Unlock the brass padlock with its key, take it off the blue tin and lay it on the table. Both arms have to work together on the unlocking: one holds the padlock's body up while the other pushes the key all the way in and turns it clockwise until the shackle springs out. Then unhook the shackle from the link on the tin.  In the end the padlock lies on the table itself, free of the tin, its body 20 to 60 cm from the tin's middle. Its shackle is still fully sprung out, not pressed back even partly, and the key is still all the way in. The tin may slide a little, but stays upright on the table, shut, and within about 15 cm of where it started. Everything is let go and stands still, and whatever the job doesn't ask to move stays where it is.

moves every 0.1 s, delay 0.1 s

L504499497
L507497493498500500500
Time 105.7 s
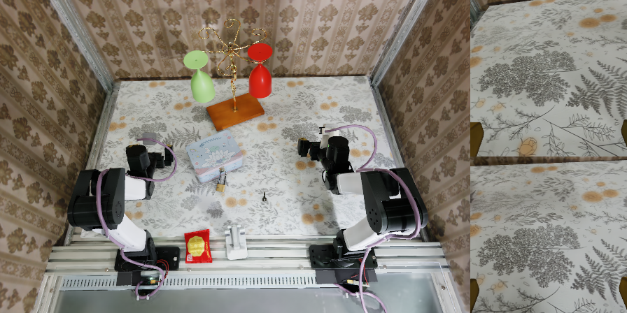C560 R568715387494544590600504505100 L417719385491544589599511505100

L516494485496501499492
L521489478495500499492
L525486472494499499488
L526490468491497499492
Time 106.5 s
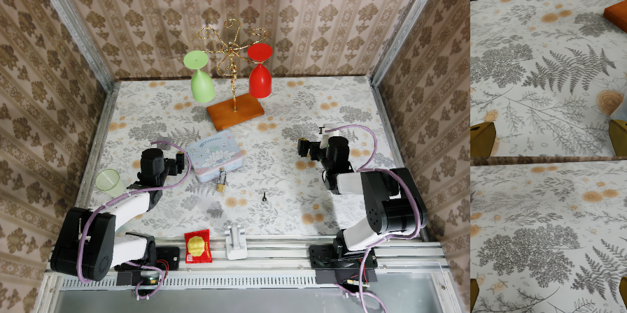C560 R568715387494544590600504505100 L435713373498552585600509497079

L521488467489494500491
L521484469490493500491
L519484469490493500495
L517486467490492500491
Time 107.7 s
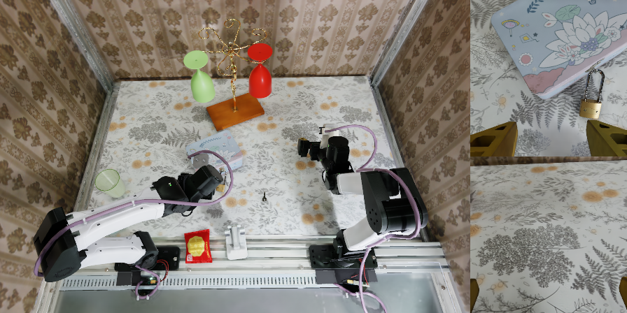C560 R568715387494544590600504505100 L468704343504576565600503491046

L522499486492493502493
L525502489491494502493
L527505490491496502500
L531509492489497501493
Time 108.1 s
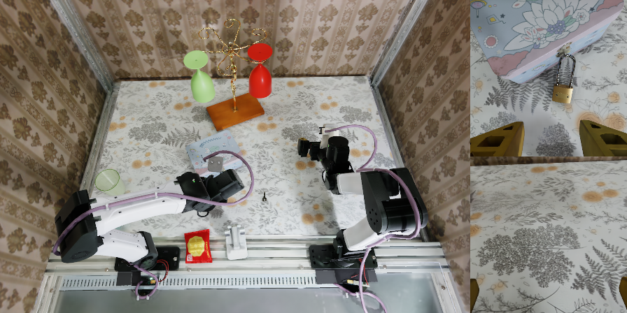C560 R568715387494544590600504505100 L478705340501581558600504494038

L532511494489498500493
L535513495488498501500
L537515494488499501494
L538515494487500501494
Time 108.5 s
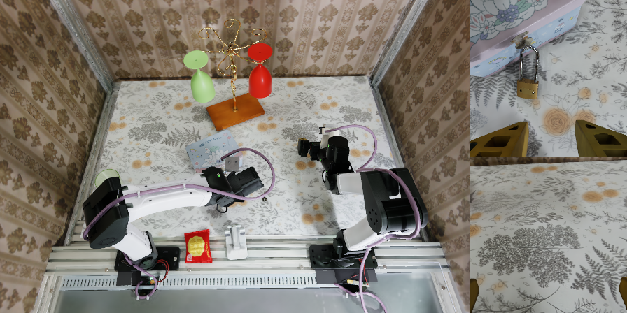C560 R568715387494544590600504505100 L491710340501587550600502495030

L537516494487500501500
L536516494487500501494
L534515493487500502494
L528513492488500502500
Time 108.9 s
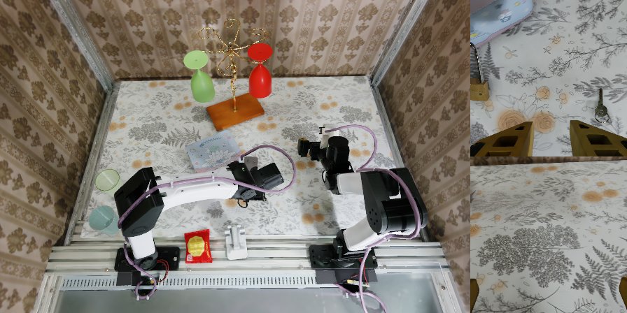C560 R568715387494544590600504505100 L505715340503592540600500494022

L518509491490500503500
L512508491491500503500
L509507492492500504500
L509507492493500504500
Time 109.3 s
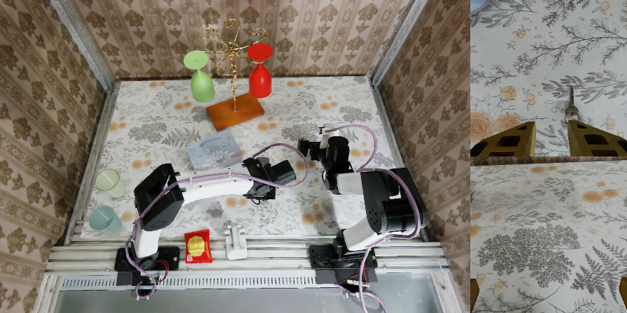C560 R568715387494544590600504505100 L513719340504594533600498493020

L507507493494500504500
L504506492494500504500
L501504493495500505500
L501504493495500505495
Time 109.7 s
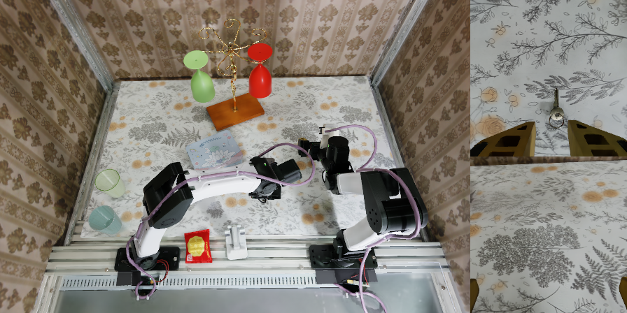C560 R568715387494544590600504505100 L517721340505595529600497493020

L501504493495500505495
L502505493495500504500
L500505493496500504500
L498504493496499504500
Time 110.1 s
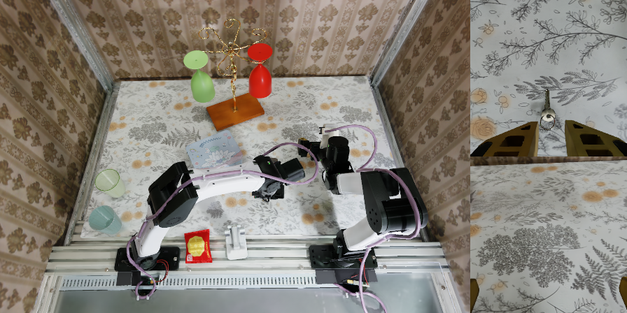C560 R568715387494544590600504505100 L520721340505596527600497493016

L496502493497499504500
L496501494497499504500
L495501494498500505500
L495501494498500505500
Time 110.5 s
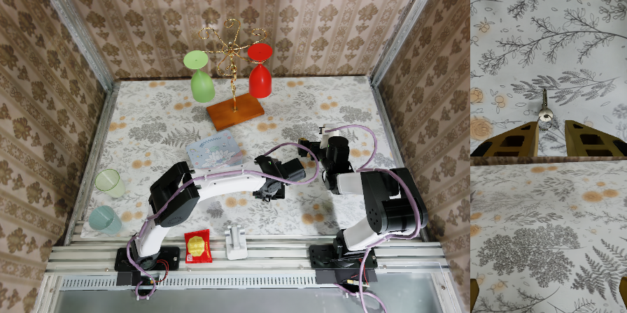C560 R568715387494544590600504505100 L520722340505596526600497493016

L495502494498500504500
L495502496498500503500
L496501498
hold
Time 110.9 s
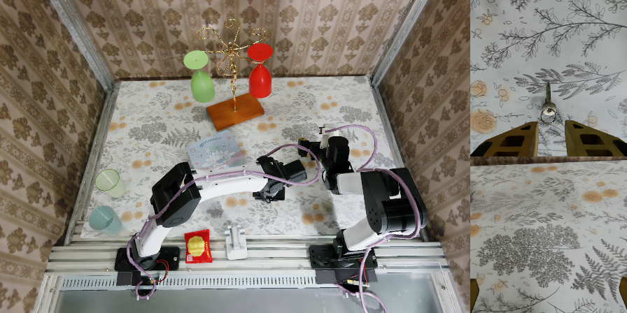C560 R568715387494544590600504505100 L519722338502597525600500493016

hold
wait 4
L500504504
L500507507
L500514511
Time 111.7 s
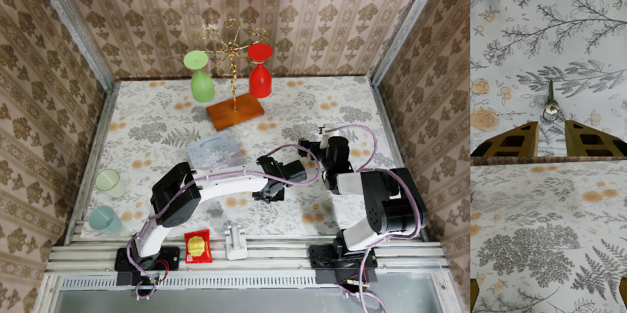C560 R568715387494544590600504505100 L519722338501597524600501493016

L501518515
L500519517
L499518515
L499517512
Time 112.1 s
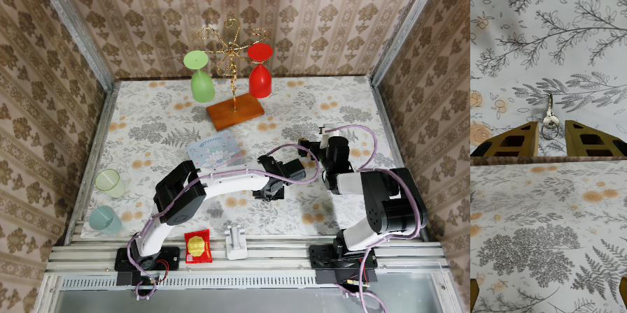C560 R568715387494544590600504505100 L519726341501597524600501494016

L498517509
L497516507
L496516506
L496516505
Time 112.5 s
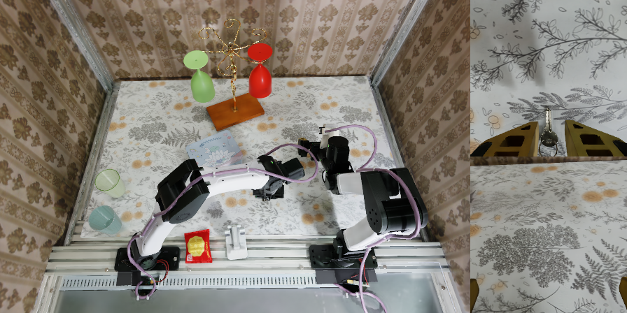C560 R568715387494544590600504505100 L519729342501597524600500494016

L496515504
L496514504
L496512504
L496510504
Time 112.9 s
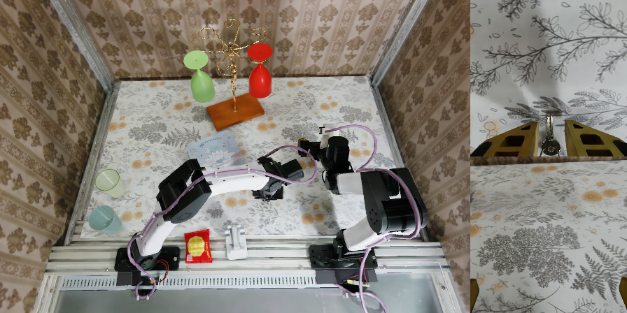C560 R568715387494544590600504505100 L519731342501597524600501493016

L496509504
L495508504
L495508503
L496507503
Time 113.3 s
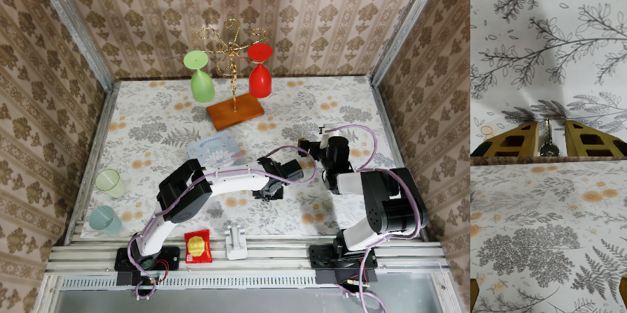C560 R568715387494544590600504505100 L519732343502597524600500493016

L496506502
L496506502
L496506502
L496506502
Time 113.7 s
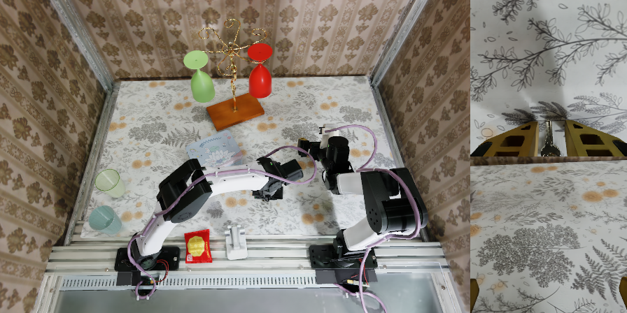C560 R568715387494544590600504505100 L519732343502597524600500492016

L496506502
L496506502
L496506502
L496506502
L496506502
L496506502
L496506502500498501483
L496506502500498501483
L495506501500498501495
L494505500
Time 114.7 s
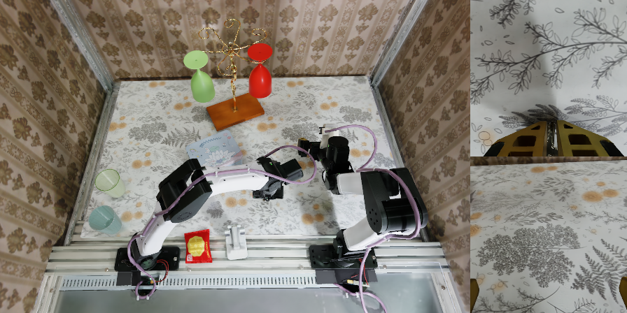C560 R568715387494544590600504505100 L520732343503597524600499492004

L494506500
L494505500
R495499495500498498500 L494502500
R489498489501497495500 L494498500
R480495479502494491488 L493491500499498502496
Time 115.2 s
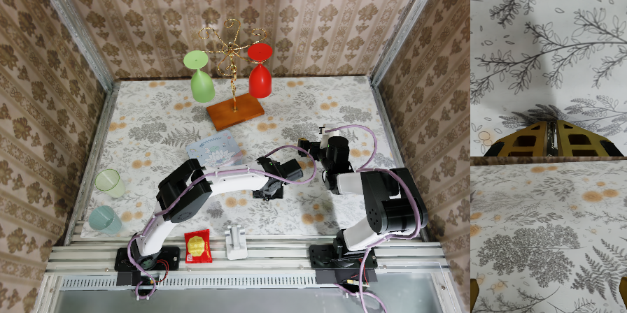C560 R568716387494544590600504505100 L520732343503597524600499492004

R472491472503491487488 L494483501498497501496
R475487474504492486493 L494479502498497501496
R478488474504493484489 L492474503495495500496
R479492471503494483489 L496468503493494497496
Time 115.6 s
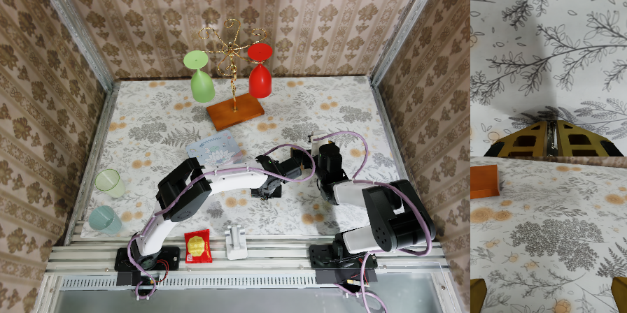C560 R558713379487542590598495516086 L518732344501597523600501494004

R478494468503494482494 L499464503492492495496
R489497478502497486489 L500468500494494496496
R501500489501501490489 L501474497496496497496
R509502497500503494494 L502479494498498498496
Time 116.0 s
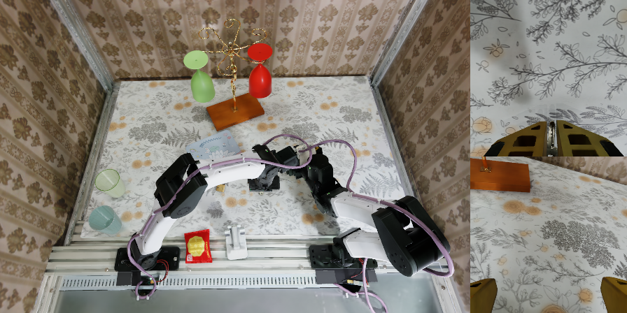C560 R548711371483541590595482526071 L516728347501599517600499499004

R509502498500503495500 L504480494
R507501498500502497500 L505480496500499497496
R506500498500502497500 L506480497501499497496
R505499499 L505481497501499497496
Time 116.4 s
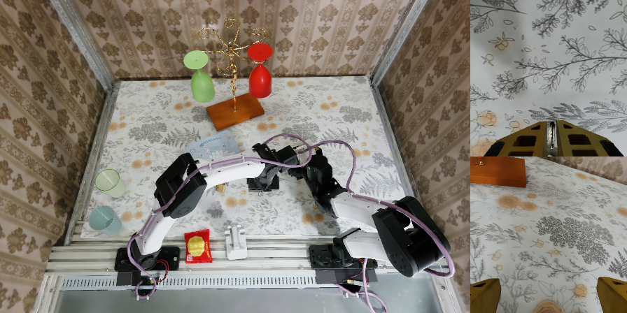C560 R550712370486542590595479525068 L516727346500599514600500500004

R503498500 L504485498501499497496
L502488498
L502490499
L502493499
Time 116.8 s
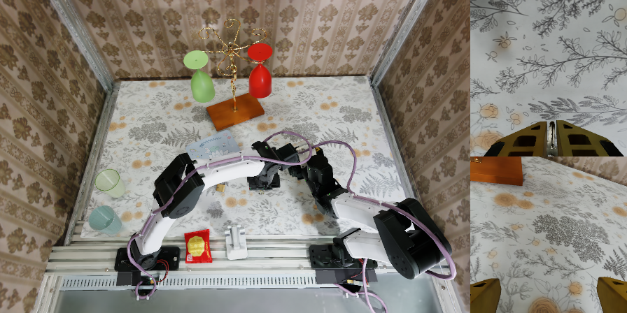C560 R551712370488542590594477524068 L516724346501599515600498502003

L502497499
L502500499
L502501500
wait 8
R499498494501499499500 L499500501498499500497
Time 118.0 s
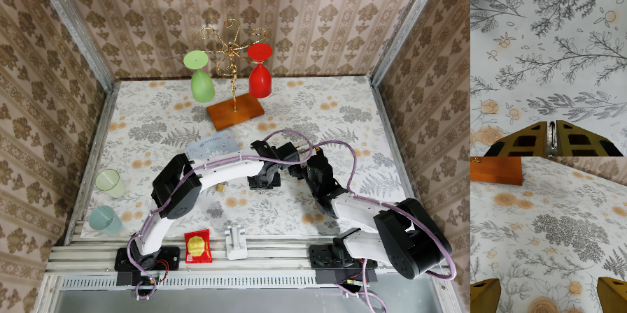C560 R551712370488542590594477524068 L516722346503599515600497502003

R498498488501498498500 L498497502497498499497
R497497473501496495490 L495492504492494498497
R496498462500495491490 L490490505489491498497
R496502467499495491494 L488492506489491499497
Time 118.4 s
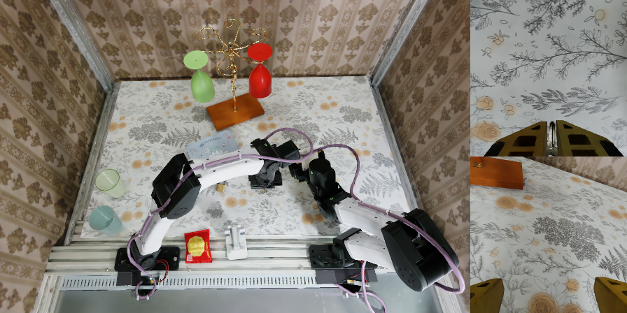C560 R551709366487539591594476523061 L518720346505599513600494503003

R492505466498494488490 L485494508488490499497
R492511464497495485490 L484494505486489499497
R491510460497494484494 L485494504485489499497
R488507464498495482493 L485494504485489499497
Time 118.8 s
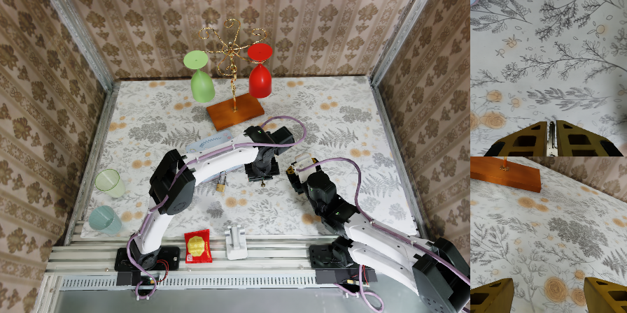C560 R546705355480536591590469532049 L516715349509599505599490513003

R485508469499496480493 L485496503484489500497
R483507475499497480500 L486500500484490501497
R478498484502497482500 L487505499486492502497
R472490490504498485500 L488510497487494503497
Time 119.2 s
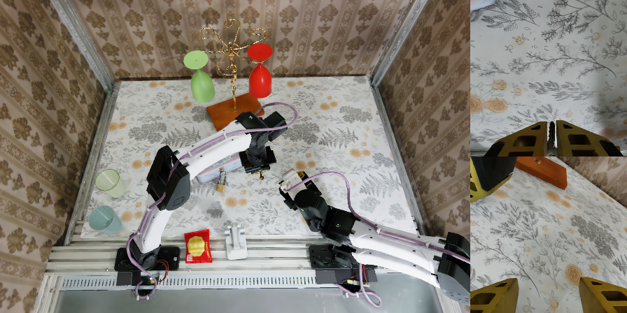C560 R538707344476540588579455542042 L514708352515599497596486522003

R465488491505497486500 L489512497488495504497
R465489493505497488493 L492513498491496504497
R469490495504498490493 L492513499493496504497
R474490498504499493500 L492514499494497504497
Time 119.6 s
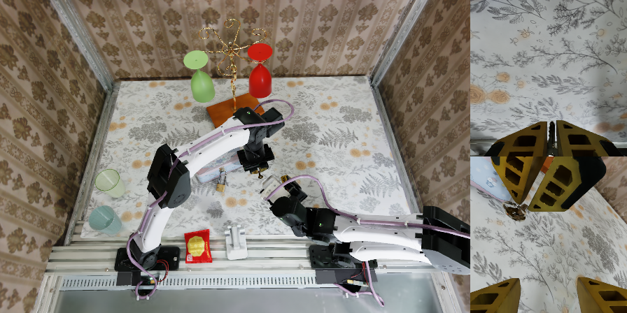C560 R527707340476542587567442546037 L513707351515598492596487526003

R477491498504499494500 L493515500494497504497
R485494499503499495500 L493515500494497504497
R487495499503499496500 L493515501495497504497
R487495500503499497500 L494513501496498503497
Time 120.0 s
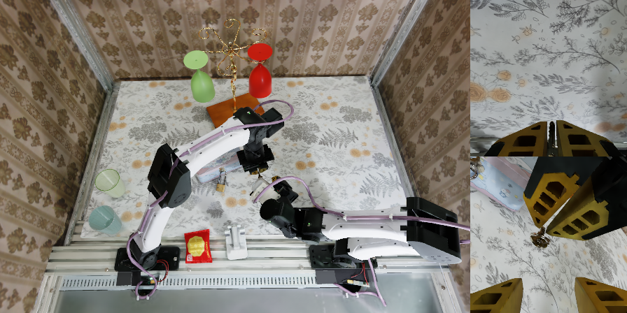C560 R521706340477542588563437547036 L512708351515598490596489527003

R484495500502499497500 L496508500497499502497
R483494501502499498500 L497504498
R483493501503499499500 L498502498
R486494500503499499500 L499502498
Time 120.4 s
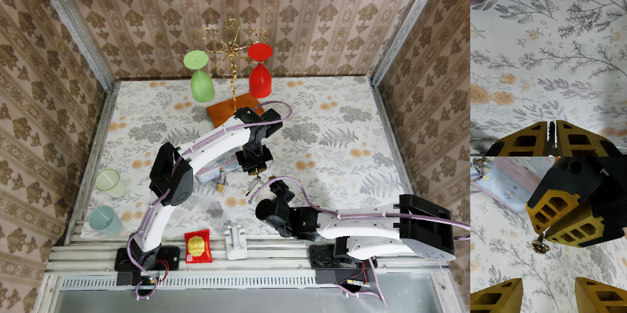C560 R519706340477543587560435547036 L511710351513598487595491529003

R486495501 L499502499
R485494503
R486492503503500502500
R488492502502500502500
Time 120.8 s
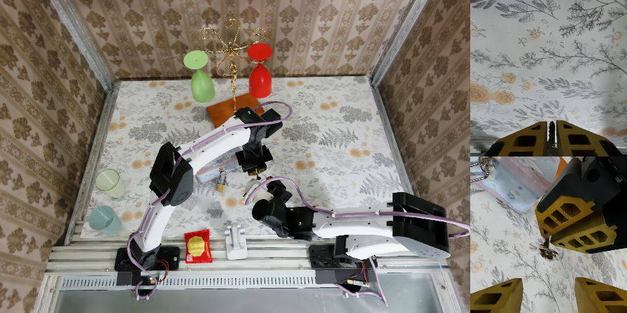C560 R517707340477543587558434548036 L511711351513598487595491529003

R490491502502500502500
R491492501502500502500
R492493501
R492494501
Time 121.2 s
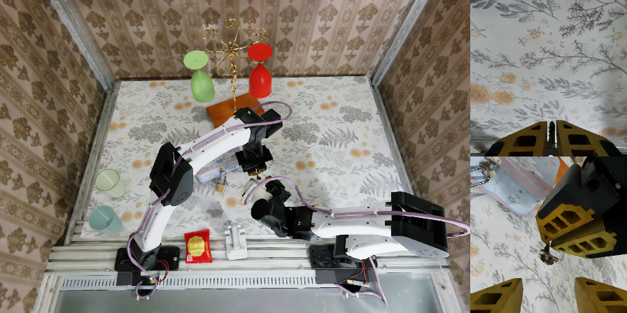C560 R516707340477543587558434548036 L511711351513598487595491529003

R493494501
R495496500
R497497500
hold
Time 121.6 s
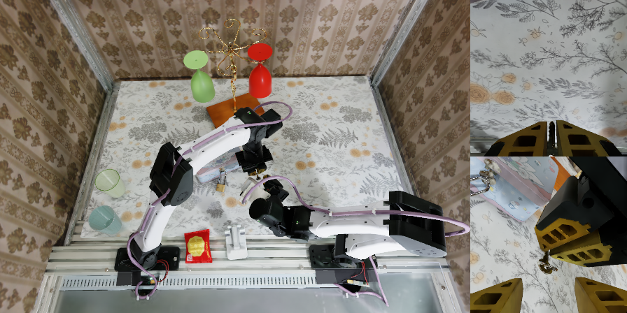C560 R515705341477541588559434547036 L511711351513598487595492529003

hold
hold
hold
R500501500501499498500
R500501500501498495500
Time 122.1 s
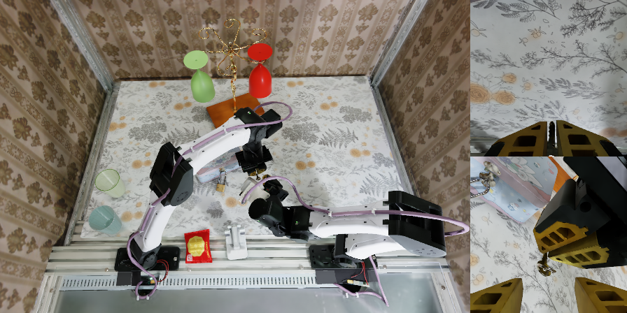C560 R515705341477541588559434546036 L511711351513598487595492529003

R500502501503495489500
R500503502504493484500
R500504503505491479500
R500504504506490477500
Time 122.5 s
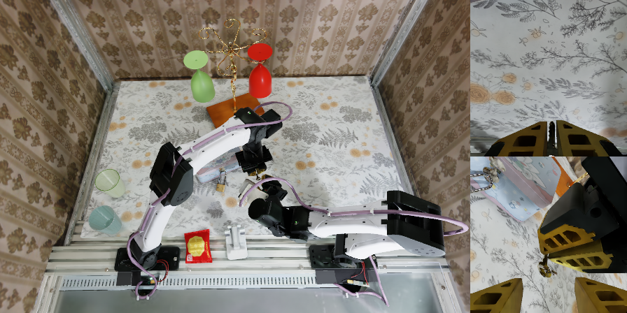C560 R514705341476541588549427547036 L511711351513598487595492529003

R500504505506489475500
R500504505506489475500
R500505506506489474495
R501505507506489474495
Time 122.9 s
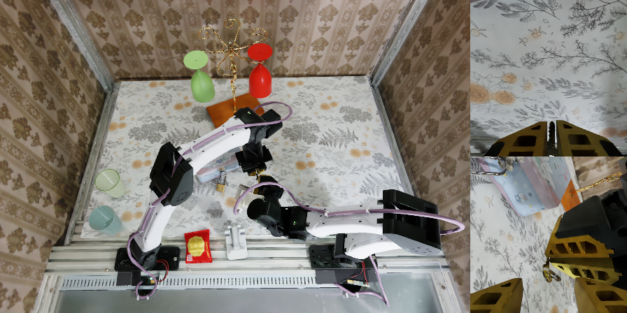C560 R513706341476540588525415546035 L511711351513598487595492529003

R501505507506489474500
R501505507506488474500
R501505507505488475500
R501506507505489475500
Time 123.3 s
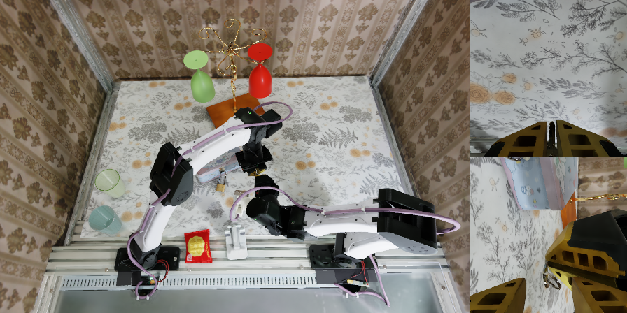C560 R513707343477540589498409540031 L511711351513598487595492529003

R501508507503490479500
R500510508502491482500
R500508508501494489500
R500508507500496493500
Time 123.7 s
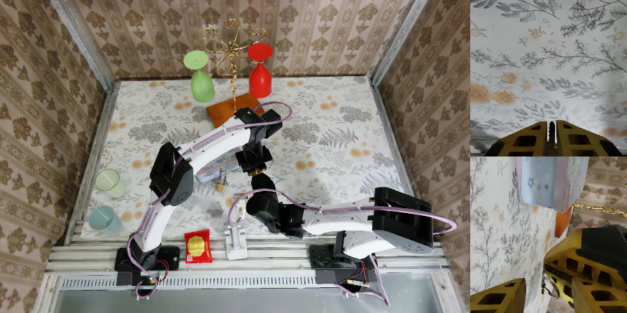C560 R513707345477540589476409534031 L511711351513598487595492529003

R500507504499497497500
R501506504498498499500
R501506503
R501506503
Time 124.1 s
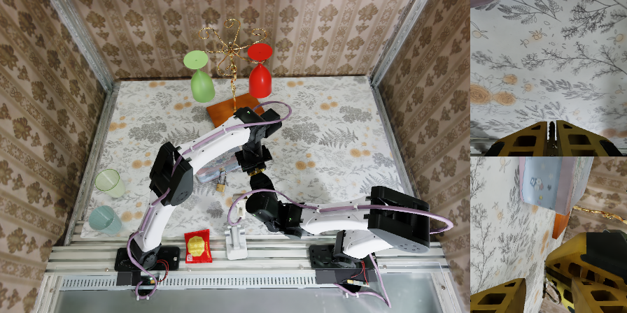C560 R512708345477539589471410532031 L511711351513598487595492529003

R502506502
R502506502
R502505502
R503504501
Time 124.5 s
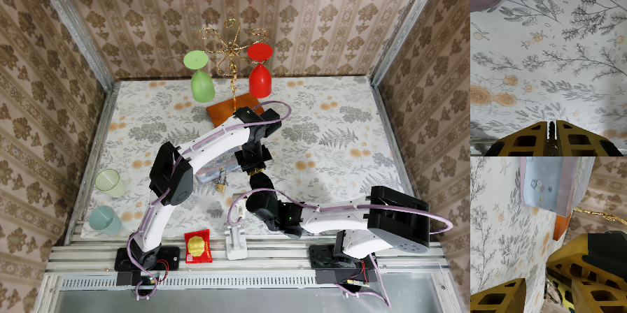C560 R512708346476540588471410533031 L510711352512598487595492530003

R503504500 L501499498
R503503500 L501500498
R503503500 L501500498
R503502500 L501500498
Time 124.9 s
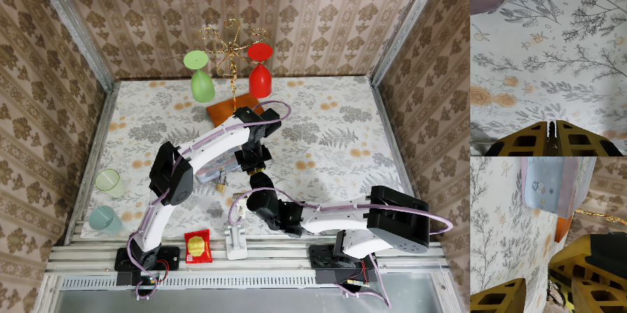C560 R512709346475541588472410534031 L510711352512598487595492530003

R503502500 L501500498
hold
hold
hold
R501500500500500499469
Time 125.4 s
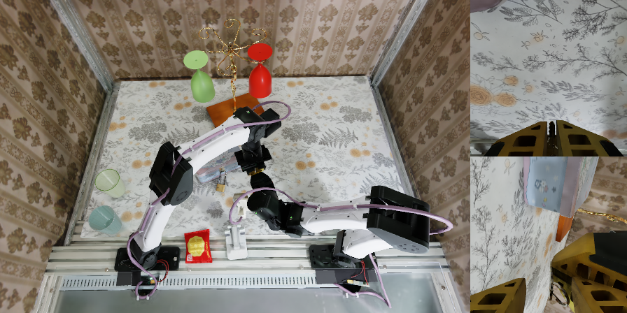C560 R512709346476541588472410534031 L510711352512598487595492530003

R501500500500500499469
R501500500500500499488
hold
hold
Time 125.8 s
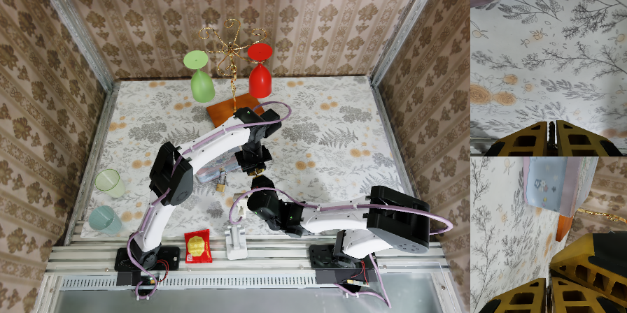C560 R512709346476541588472410534002 L511711351513598486595492530003

hold
L500499501501500500514
L500499501501500500513
L500499501501500500510
hold
L499499502
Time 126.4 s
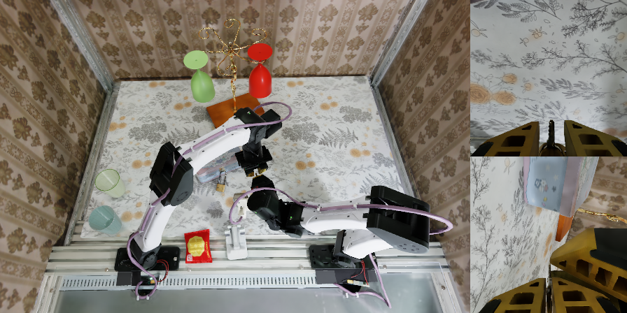C560 R513709346476541588471411534002 L511711351512598486595492529015

L499499502
L499497503
L499494504
L493491504503501500500
L488488505506502500500
R501499500 L478487504512504501507
R503499500 L470484504517507500507
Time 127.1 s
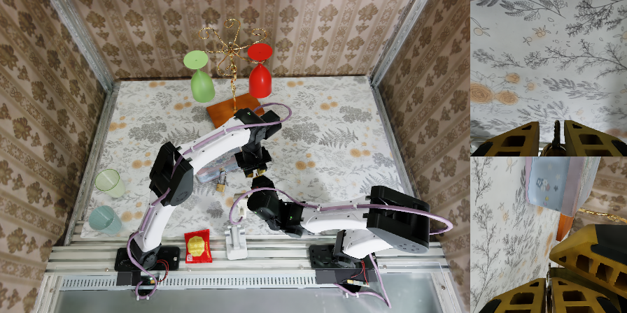C560 R513710346476542588471411535002 L510712350512598486596493528017

R509498500 L460482505524509501510
R516498501 L450483504528511504506
R523502502502504497499 L442487503529511507510
R530508503502506494499 L435492502530511511506
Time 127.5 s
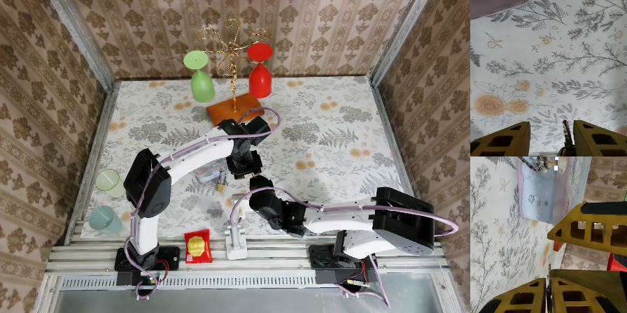C560 R509707345467541585475409534002 L504709349521598504596479518030

R534512506502509490499 L429498501529509515508
R523508504502507493499 L439498505530509512505
R507499501501502498499 L465494513533511504506
R502498500 L481493516536511500500
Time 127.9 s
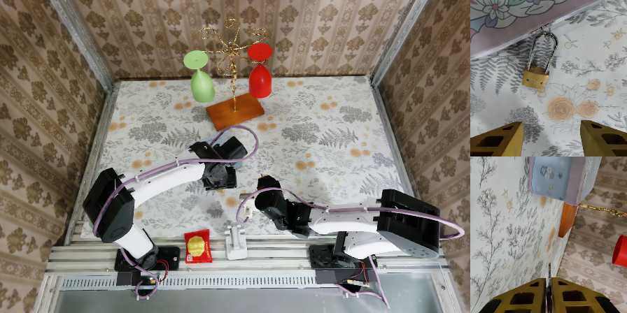C560 R517710346476542587471411535002 L482713342508597521599491505040

L494497514537511499500
L504500512537512498500
L510498513535510497500
L513494515533507495500
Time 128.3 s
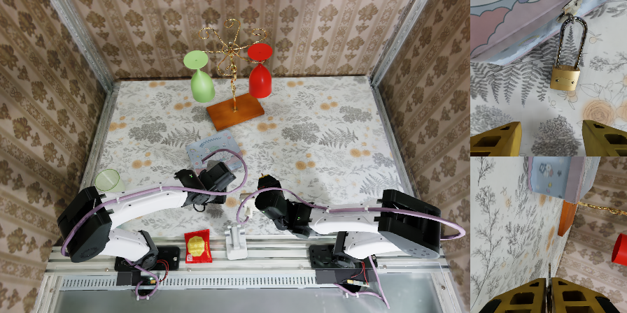C560 R517709346476542588471411535002 L475719338508590543599497488042

L514488517530505494500
L514482518524502493500
L513481518522501492500
L512481516520501492500
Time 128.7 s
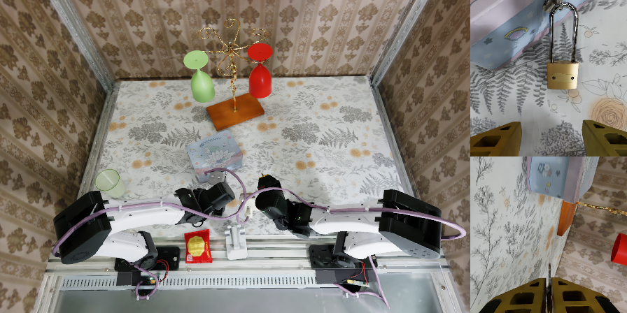C560 R517709346476541588471411534002 L476724338512581557598501479042

L509485512519501494500
L509485511518501494500
L510483512516500493500
L509484511516500494500
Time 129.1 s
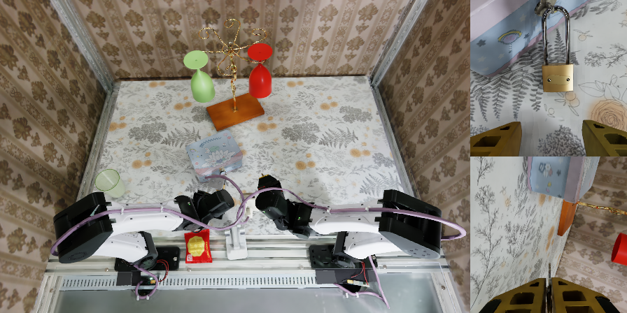C560 R518709346476542588471411534002 L476725337514576564597503475042

L509484510516500494500
L508484510514500494500
L508483512511499494500
L508481513510498494500
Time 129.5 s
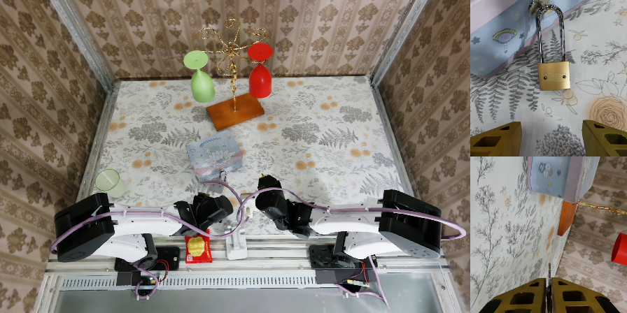C560 R518709346476542588471411534002 L477726337517571568596504472042

L507481512509497494500
L506482512509497494500
L506483511508497495500
L506485509507498495500
